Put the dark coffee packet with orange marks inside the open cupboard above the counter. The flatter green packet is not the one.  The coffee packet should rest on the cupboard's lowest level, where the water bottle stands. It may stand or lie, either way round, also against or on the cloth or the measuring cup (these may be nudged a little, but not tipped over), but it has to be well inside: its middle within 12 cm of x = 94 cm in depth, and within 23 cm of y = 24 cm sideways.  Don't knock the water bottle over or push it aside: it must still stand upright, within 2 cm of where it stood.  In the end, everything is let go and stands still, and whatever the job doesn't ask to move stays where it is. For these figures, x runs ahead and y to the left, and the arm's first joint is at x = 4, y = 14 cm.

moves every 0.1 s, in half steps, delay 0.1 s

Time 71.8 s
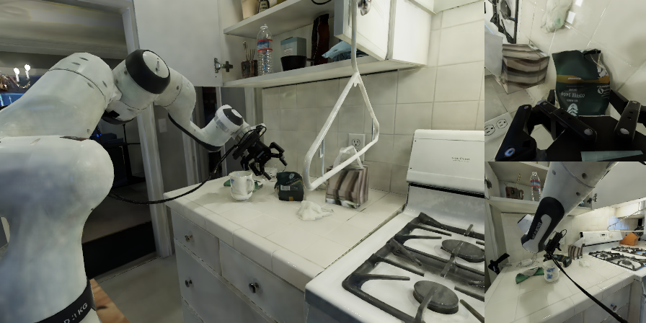C513 R536574489562574474431567527089e435491407

R503512519
R504508516
R503504511
R503500505
hold
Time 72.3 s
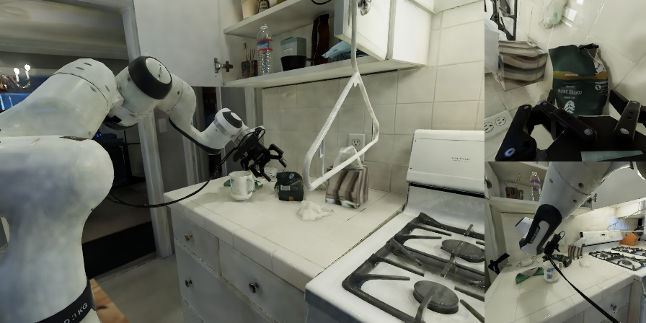C513 R536576491564573474433569527089e436494408

hold
R496498499
R494500498
R494502498
R494502498
R494502498
R494502498
R495500496
R497500497
R497500497
R497500497
R499522496502492501500
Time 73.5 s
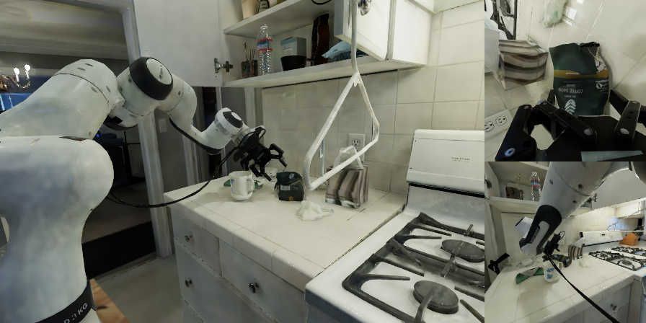C513 R536575491564573474433569527089e436495408

R501544496504486501500
R501562496504486501500
R502566494502490499500
R507550496501492496500
R517534498502494494500
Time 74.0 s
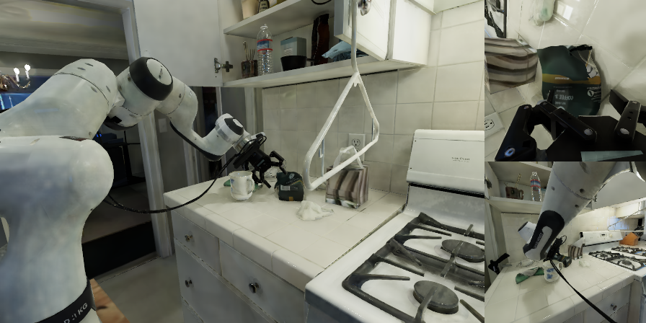C513 R535584490562575477430567525089e436495408

R533518501502494494500
R545510502502494494500
R553506504502494492500
R554506506502494494500
R549494511502492494500
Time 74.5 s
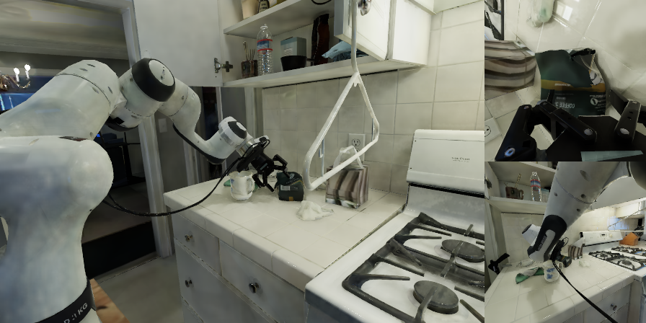C513 R539586488562575476430567526089e438495408

R543484516502492494500
R541474517502492494500
R539468517500492494500
R538466514500492494500
R539464510499492496500
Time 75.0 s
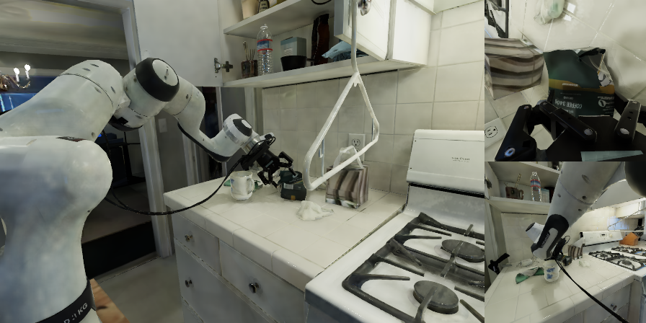C513 R544583488563575477430567527089e440495408

R539462509497492495500
R540460507497494495500
R532470505497494495500
R522480504497496495500
R514488504497496497500
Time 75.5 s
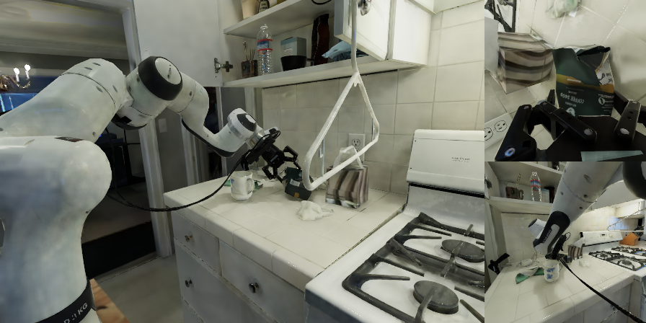C513 R549578488563574479430567526089e443495407

R509492505497496497500
R509492505497496497500
R509492505497496497500
R510494503497496497500
R508496502
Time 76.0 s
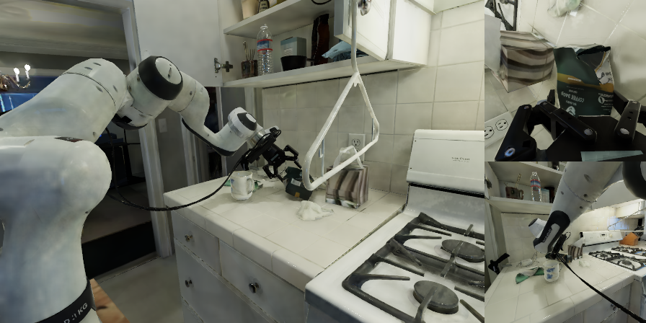C513 R550577488564574479430567526089e443495407

R506498500
R504500501
hold
hold
hold
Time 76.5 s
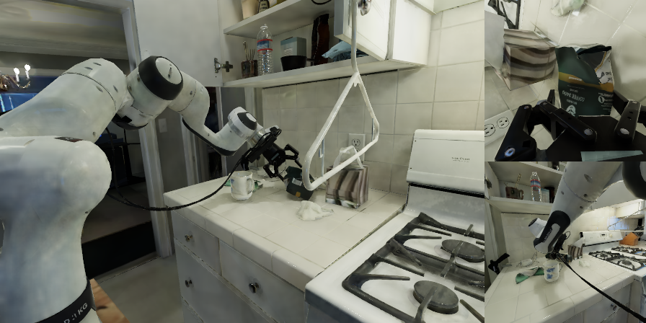C513 R550576489564574479430568524089e443495407

hold
hold
hold
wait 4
R498496499499502489500
R496494499499502481500
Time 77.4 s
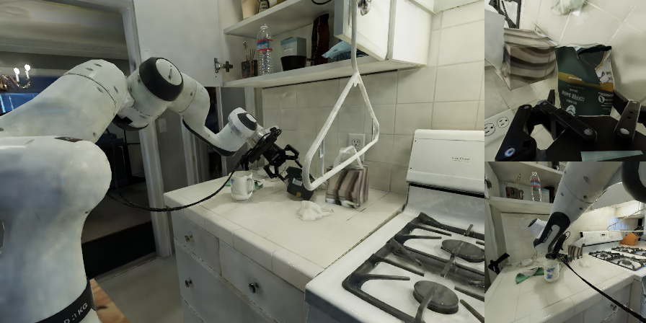C513 R551576489565573479431568524089e443496407

R494492500498504470500
R488494499498504468500
R489500495500502477487
R494502492502502486487
R501502488504502495468
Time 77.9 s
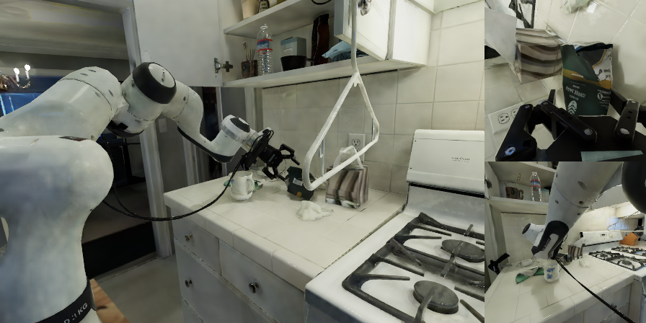C513 R550575490575562477442579522082e438498409

R508500486503502497478
R508502486504502499460
R505504489504500499468
R503508490504500501460
R500510492504500501460
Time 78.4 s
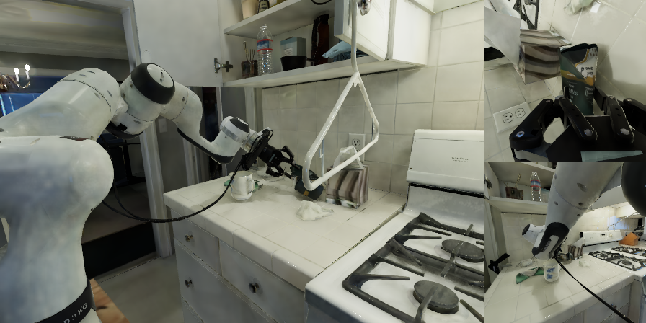C513 R551574489576560476444580522036e437499410

R500510492504500501464
R500510492504500501474
R500508492504500501484
R500508494504500501493
R499506496
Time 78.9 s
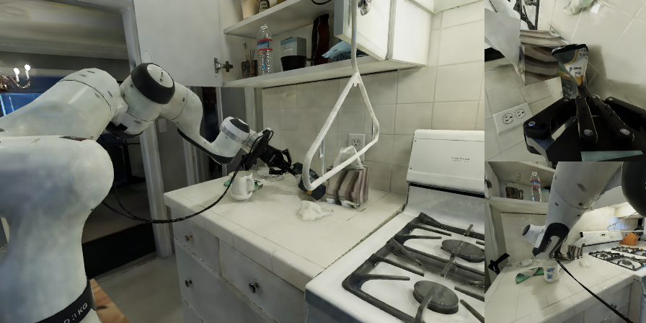C513 R551574489577560476445580522005e437499410

R497506495
R495506495
R495504495
R493504496
R493504496
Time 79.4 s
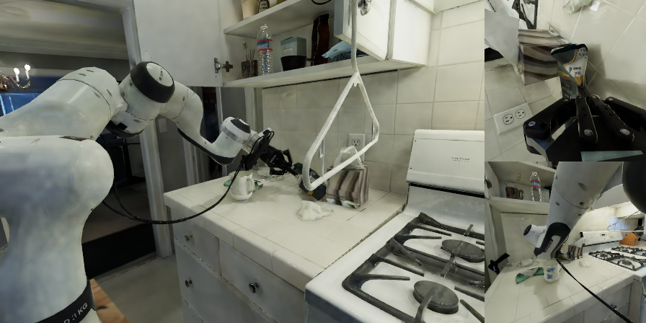C513 R552574489577560477444580523005e437498410

R495504496
R496502499
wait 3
R496498501501502504496
R492494500500502508496
R487492501500504515496
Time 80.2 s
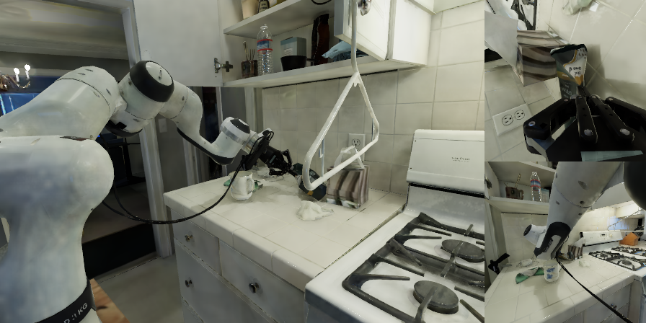C513 R551575488576561477444579524004e437497409

R484488500501504521496
R477480500501508527496
R473474501500510531496
R468468502501516535496
R467464506502518538496
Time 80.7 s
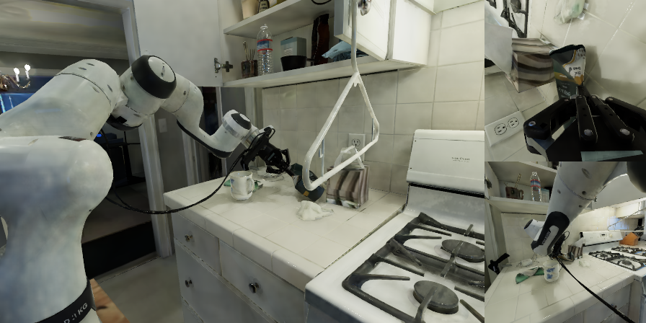C513 R547574487567570474436572528004e439494408

R465464505504520538496
R464464503506520539496
R462468496506522539500
R459472491506522539500
R472480497505514528500
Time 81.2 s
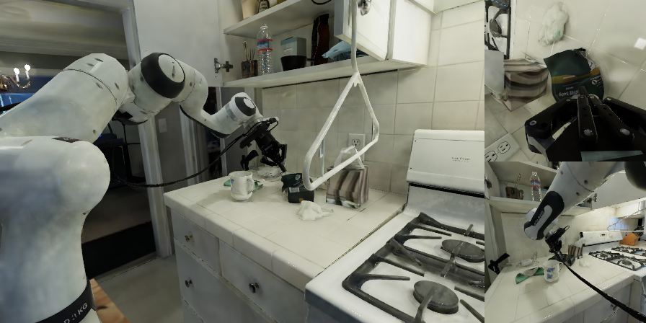C513 R538569483542585468426552542000e445492405

R500500500500500500500
R500500500500500500500
hold
R501496502
R505494504
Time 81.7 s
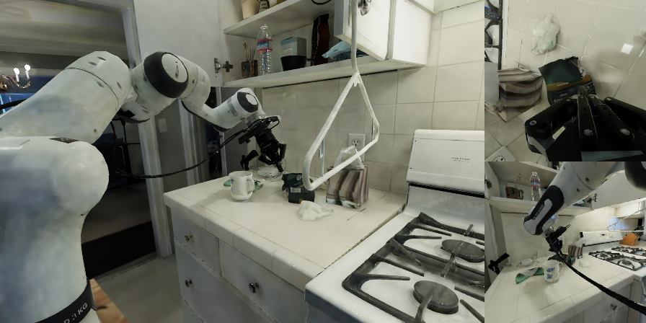C513 R536569483537587467425549544000e447491404

R505494504
R529498485512492501500
R552502469524486502500
R549500464524486504500
R554498444527482507500
R556498440531478508500
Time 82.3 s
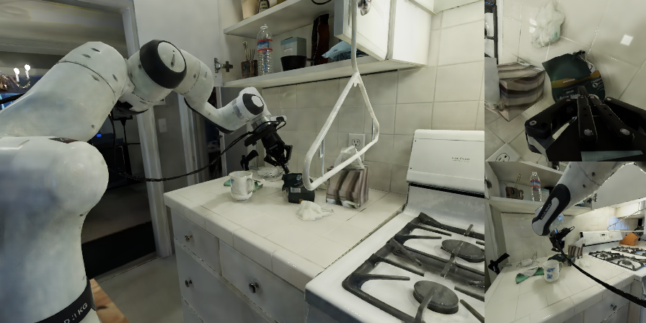C513 R543570481539589477423545545000e447485401

R540500453527480509500
R541504449530480510500
R546504452534476511500
R537502462528480510500
R550500453531478508500
